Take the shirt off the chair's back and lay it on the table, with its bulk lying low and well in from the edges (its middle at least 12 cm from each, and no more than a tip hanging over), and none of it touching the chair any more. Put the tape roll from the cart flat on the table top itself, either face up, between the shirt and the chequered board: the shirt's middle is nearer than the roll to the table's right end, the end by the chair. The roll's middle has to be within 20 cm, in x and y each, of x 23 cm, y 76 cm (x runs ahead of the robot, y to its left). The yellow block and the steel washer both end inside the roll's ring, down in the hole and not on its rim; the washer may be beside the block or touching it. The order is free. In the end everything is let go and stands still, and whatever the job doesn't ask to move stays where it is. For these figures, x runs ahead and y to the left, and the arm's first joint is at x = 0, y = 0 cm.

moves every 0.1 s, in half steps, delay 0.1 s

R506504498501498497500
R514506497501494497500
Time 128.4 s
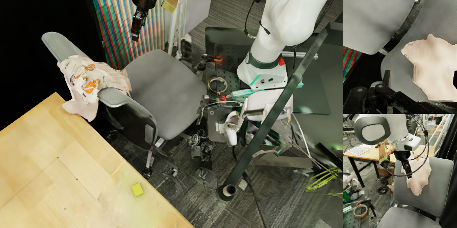C562 R471642405475596489485485402088e598536407

R531516492505488492500
R549524488508480486500
R576536482511470479490
R597544478513462473490
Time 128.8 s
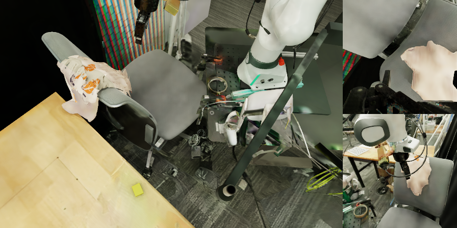C562 R475646403480597489489487401086e598536407

R615550475516456468486
R629552472519452467494
R635552472519448467488
R637552473521446466493
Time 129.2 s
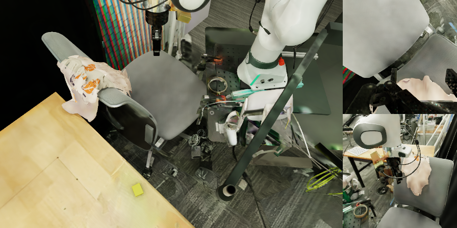C562 R492656398500600495511495401069e598536406

R639552477519446465488
R636554480519448465494
R632560488519448467489
R630566493519448467494
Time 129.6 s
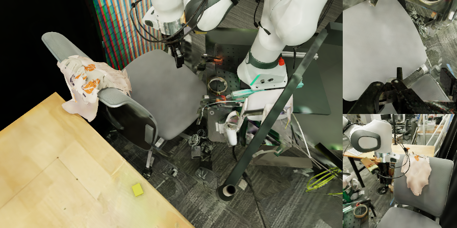C562 R512666393518598506536499407057e599536405

R620574506518454469490
R610580514517458472495
R590574521512466476494
R571568522510470481500
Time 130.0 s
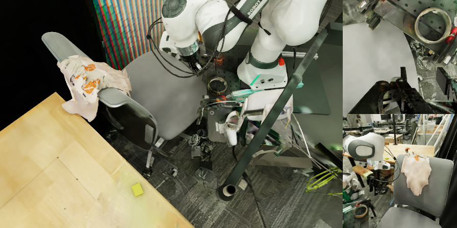C562 R528676393529594518553500415047e597536404

R543552518506478487500
R527538513505484492500
R512520508503488497500
R502510506502492499500
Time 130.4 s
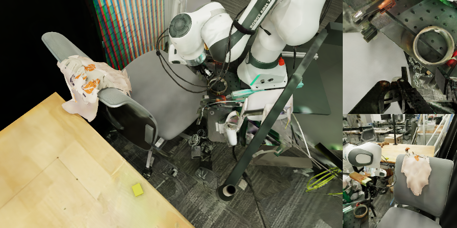C562 R536684395534591524560498420045e592536403

R497502503501494502500
R495500504
R495498504
R495498504
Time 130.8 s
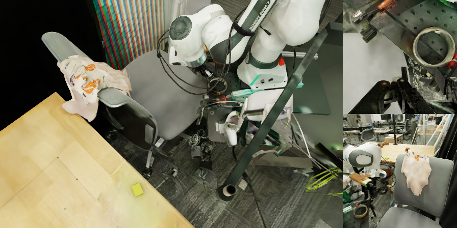C562 R537685395534591524561498421045e591536402

R497498503
hold
hold
hold
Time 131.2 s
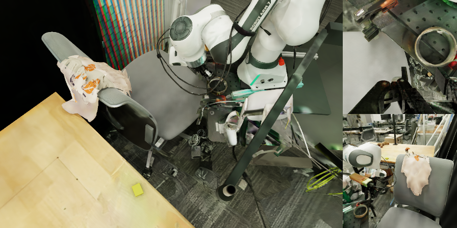C562 R536685395533591525563499422045e591536402

hold
R506506504
R511512506
R525534516
R539554524500498500500
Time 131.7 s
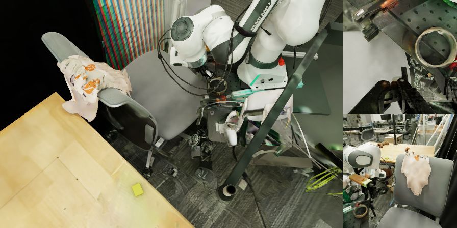C562 R537686396533591525563499422045e590536402

R548570531502500499495
R554582535501502497494
R544580532
R536576527501506497500
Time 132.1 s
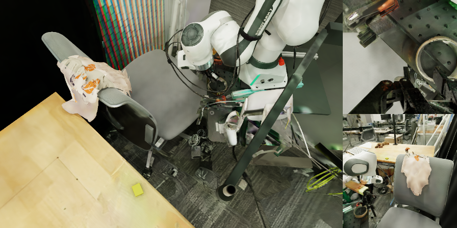C562 R544695400531591527566500425039e587537402

R522560519501508497500
R513546512501508497500
R505530507501508497500
R500518504501508497500
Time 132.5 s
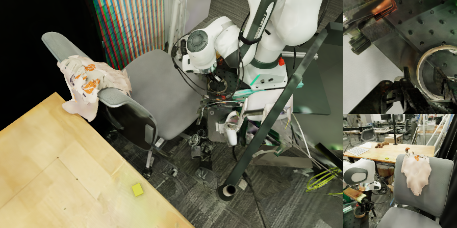C562 R548703402531591527566499425039e578538402

R498512505501508497500
R493508505502508499500
R493506505502508499500
R493506505502508499500
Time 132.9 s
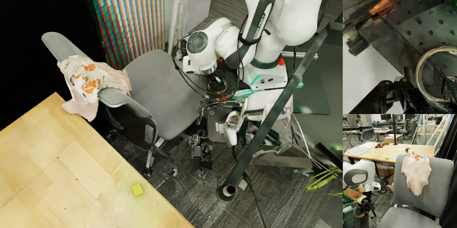C562 R549704402532591526566499425039e576538402

R493506505
R494506502
R496504501
hold
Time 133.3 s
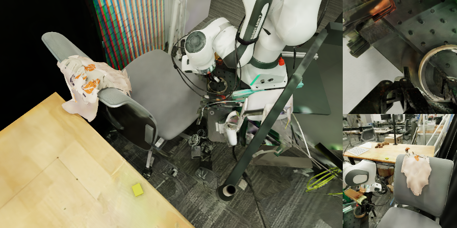C562 R548704403533591526563499423039e575539402

hold
hold
hold
R502498499500498500461
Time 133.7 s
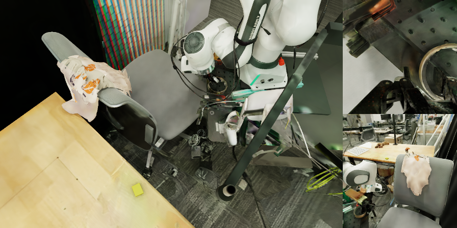C562 R548705403533591526563499422039e573539402

R502498499500498500461
R502498499500498500464
R502498499500498500474
R502498499500498500484
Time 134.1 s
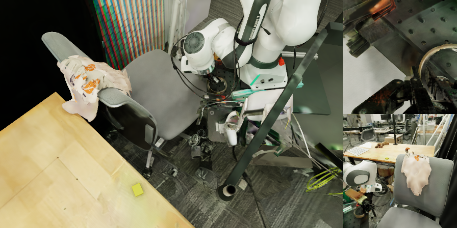C562 R548705403533591526563499423012e573539402

R502498499500500500493
R499490498500500500493
R496482495500500500493
R487458488
R480434480
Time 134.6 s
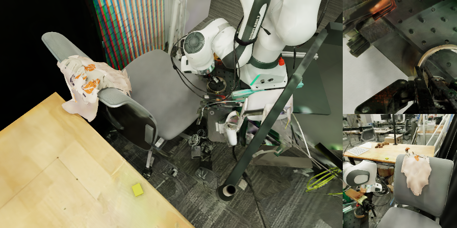C562 R547704403533591526563499423007e575539402

R466402468
R458380456
R446374433496506501493
R439376414496514501493
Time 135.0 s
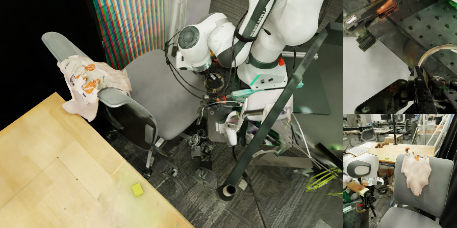C562 R542694399534590527562500422007e584537402

R430392390496522501493
R424406373496530500493
R419418360497536497493
R418426352496538495493
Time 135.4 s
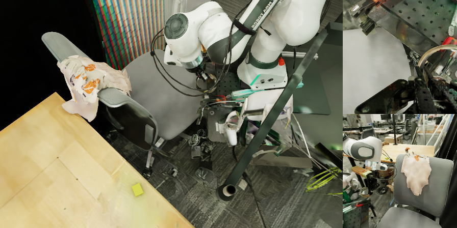C562 R530677386532592523555502416007e592536402

R416436348497540493493
R417444343496540491493
R422454339496540489493
R424460334496540489493
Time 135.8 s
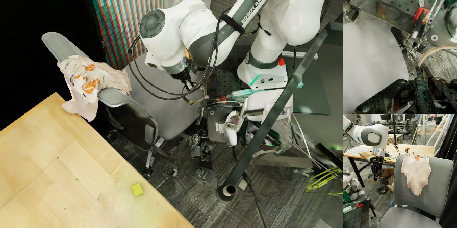C562 R516665364534593515536502407007e583538398

R429468330496540489493
R434472326496540489493
R440482321496542489493
R445488317496542489493
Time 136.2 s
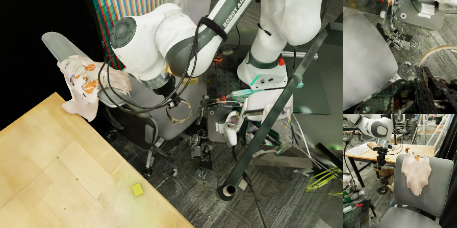C562 R505659342535593508518501402007e571541394

R452498313496542491493
R455504309496540489493
R461510307496540489493
R463514307496540489493
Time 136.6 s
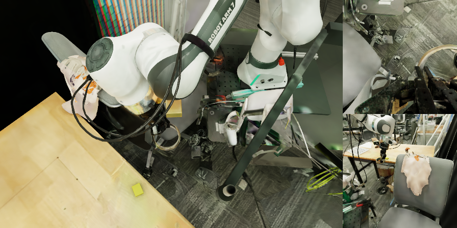C562 R498658320535594501501500400007e560547388

R464516304496540489493
R464518304496540489493
R464518310496540489493
R465518319496538489493
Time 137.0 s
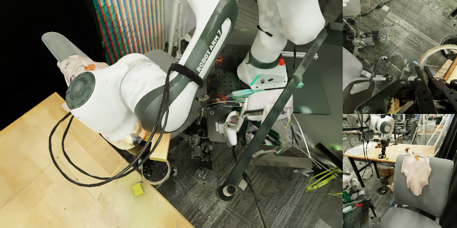C562 R492660295534594493482499402007e550557379

R470516342496532489493
R475516366496528491493
R481514400498520490493
R489512425498514490493
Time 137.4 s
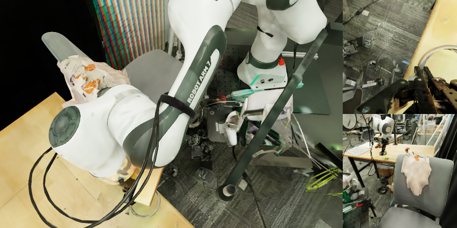C562 R487661273532594486465498406007e543568369

R495508453499508492493
R501506468499506492493
R505506479499504492493
R509506484500502494493
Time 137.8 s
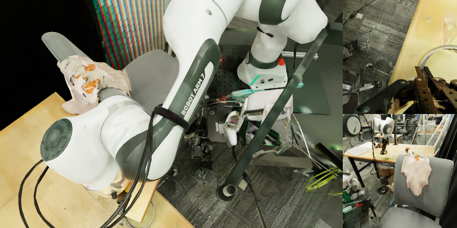C562 R485662268533593484462498407007e541573366

R510506486500502494493
R511506485500502494493
R510506486500502494493
R506504489
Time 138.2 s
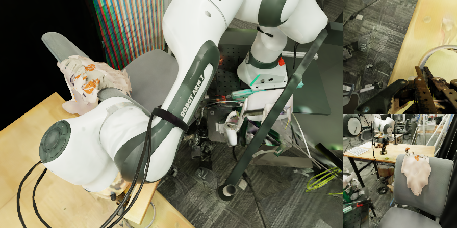C562 R486662268534593485462498408007e541574365

R502502495
hold
hold
hold
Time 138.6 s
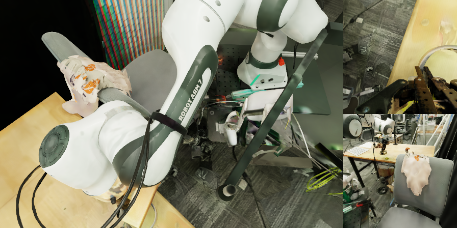C562 R487663266535592484461499408007e541576364

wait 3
R503510503
R507520506
R509540507
R510558509
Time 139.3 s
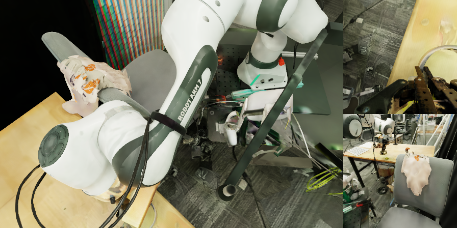C562 R487663267535592484461499408007e541576364

R507562506
R503560503
R501544502
R498530501
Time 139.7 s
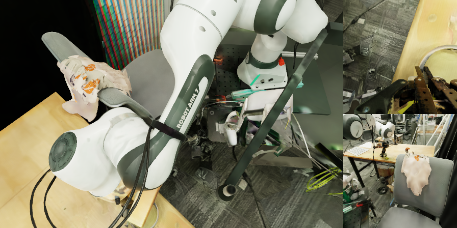C562 R488672268537592485460501408007e540577364

R497516499495496504514
R497510499495496504505
R497508499495496504524
R497508499497496503515
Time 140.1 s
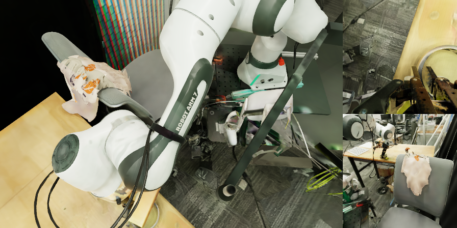C562 R488673268537592485460501408015e540578364

R497508499497496503516
R497508499497496503506
R497508499
R498506501
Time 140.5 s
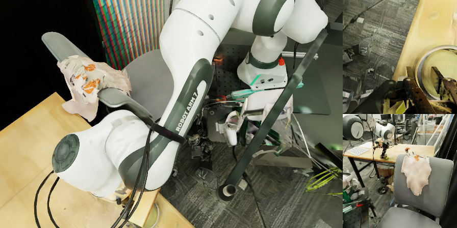C562 R488673267536592485461500408031e540578364

R501504502
hold
hold
hold
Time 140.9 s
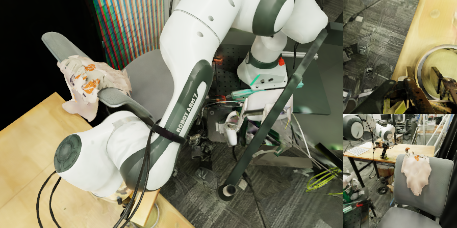C562 R488674267536592485462499407031e540578364

R501496502
R501496502
R501496502
R501496502
R501496502
hold
R501488504
R501480504
R501456508
R503436514
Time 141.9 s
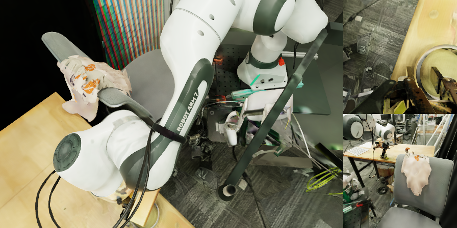C562 R487672267535592484462498407031e540577364

R512422536
R520416559
R537442602
R550470637502500493500
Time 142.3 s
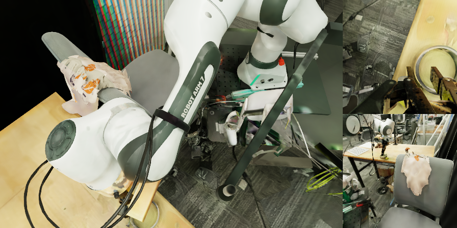C562 R487663270534593484462498408031e543571367

R563498666502498493500
R568514678
R575522679499498498500
R580522677500496500500
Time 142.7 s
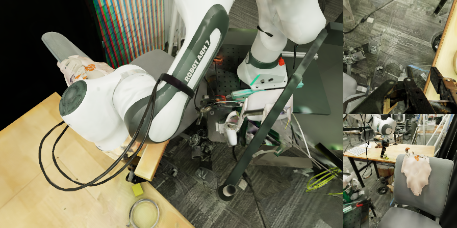C562 R492662291537592485463500407031e549558378

R585524671
R587526666
R589530661499498503500
R590534656
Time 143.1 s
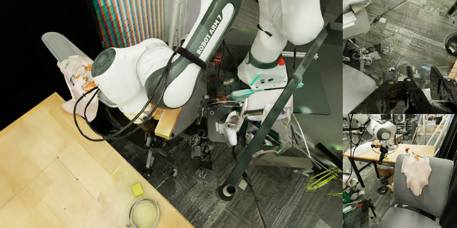C562 R502667316538591486464501407031e560547388

R591538649499496503500
R592542645
R593546638
R594548635498496505500
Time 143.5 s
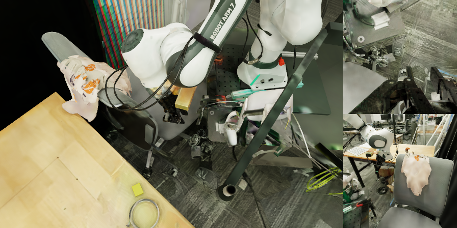C562 R517675342539591487465501406031e572540395

R592550628498496505500
R591552621500496506500
R586554591500498506500
R582558563498498505500
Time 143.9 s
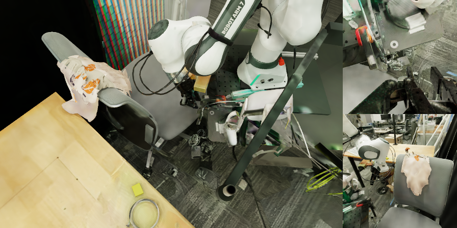C562 R531685361539591488466502406031e580538399

R571558529
R560558507
R543544490
R530534482
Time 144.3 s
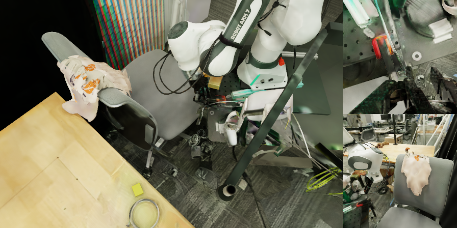C562 R542694367538592487466500406031e582537399

R512520481
R499512481
R493506481
R493504481
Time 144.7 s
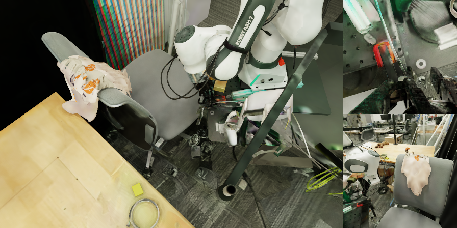C562 R544696366537592487466501406031e582538398

R493504481
R493504481
R494504483
R492502486
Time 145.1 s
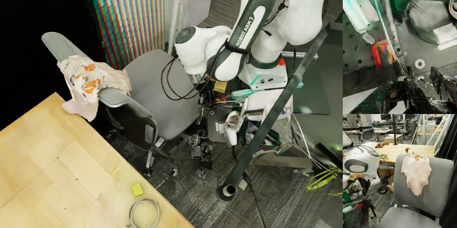C562 R544696365537592487467500406031e581538398

R493502492
R494500496
hold
hold
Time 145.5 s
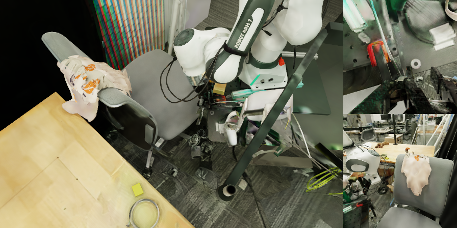C562 R543696364537592487467500405031e580538397

hold
R500498504
R500498504
hold
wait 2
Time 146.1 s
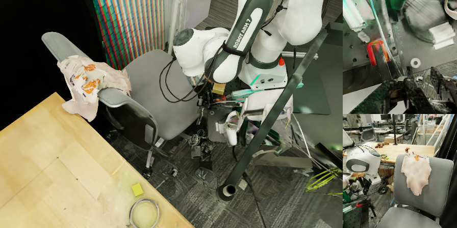C562 R543696364537592487467500406031e579538397

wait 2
R506506500
R510516498
R521536494
R528556489
R532568490
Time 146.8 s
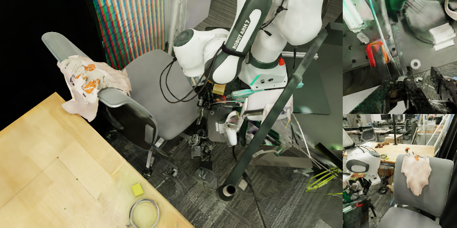C562 R544698363537592486467499406031e578539396

R532572490
R525560493
R519548495
R509534496
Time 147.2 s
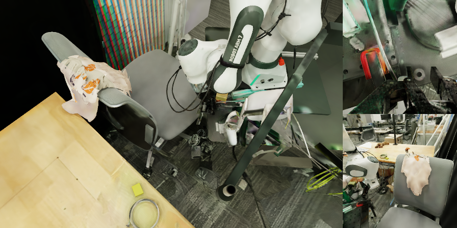C562 R548706362538591486467499406031e570541393

R504524494
R500518494
R497514493
R497512493
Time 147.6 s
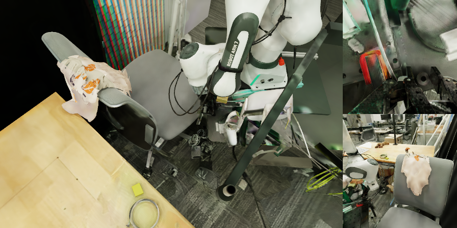C562 R549709363538591486467500406031e566543392

R497510493
R498510494
R498508494
R498508494
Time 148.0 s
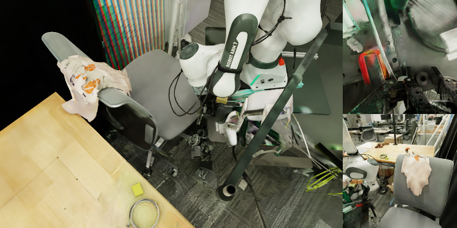C562 R549709363538591486467500406031e566543392

R500506494
R500506496
R501506497
R502506499
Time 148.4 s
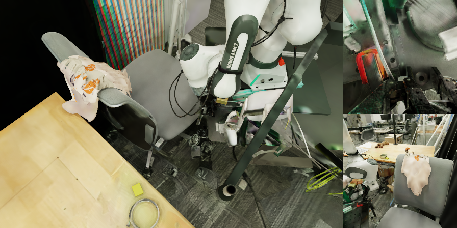C562 R549710362537592486467499406031e566543391

R502506499
R502506499
R502506499
R502506499
R502506499
R502506499
R502506499
R502504499
hold
R502504499503500501469
R502504499503500501469
R503504501502500499472
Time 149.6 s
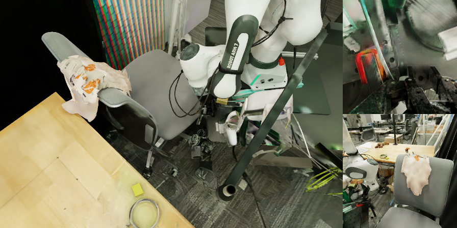C562 R548710362537592486467499406019e566543391

R500500500500500500481
R500500500500500500481
R500500500500500500481
hold
R498492501
R494486502
R485464506
R475442507
R454408515
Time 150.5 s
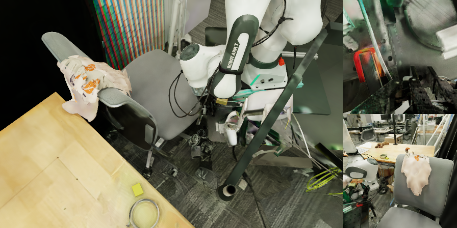C562 R547709361536592486468498405019e568542392

R436378524
R424364518
R419360512506504498490
R421372483506504498490
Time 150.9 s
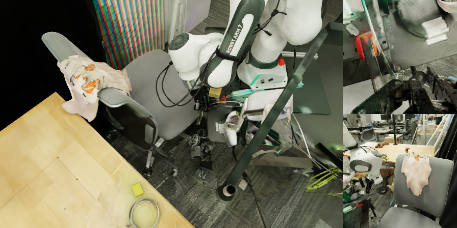C562 R538696360537592485468497405019e575540396

R423388456507504497490
R424404429507504497490
R423416410509504495490
R424426396509504495490
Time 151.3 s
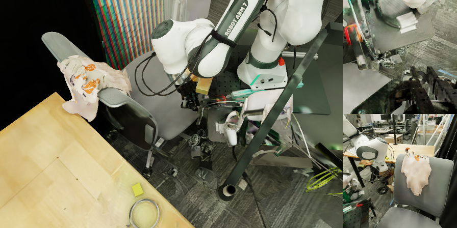C562 R523679349535592483466495406019e579538397

R421436389509504495490
R422446386509504495490
R422452384510506492490
R423460382510506494490
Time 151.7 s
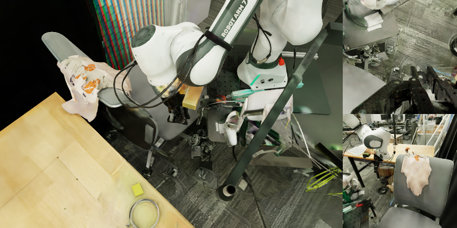C562 R513670329534592482465494407019e572541393

R422464380510508494490
R423470377511510496490
R424474375512512498490
R425478370512512498490
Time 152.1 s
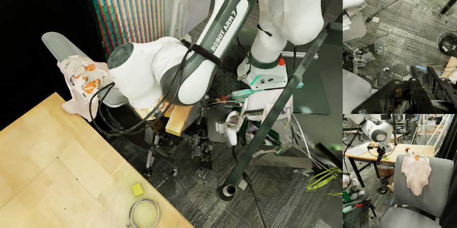C562 R504666310534592480461494408019e563546388

R428482367513514499490
R427486365513514499490
R427488365513514501490
R428490373513514501490
